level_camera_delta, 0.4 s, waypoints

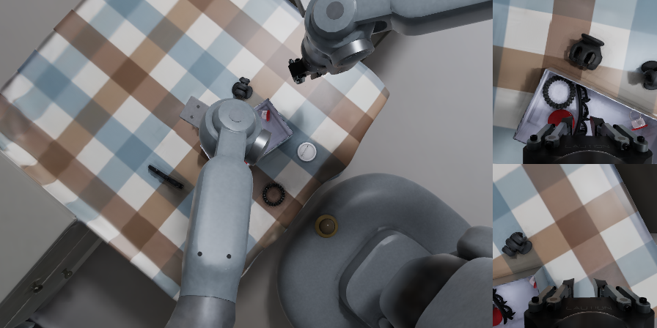R 121 840 227, 0 100 -1, 94 1 33, 27. L -20 904 96, 2 100 4, 51 -4 86, 25. Camera 952, 0 100 6, 100 0 0

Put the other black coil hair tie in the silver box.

R474513419501500499493 L449449440498501501499
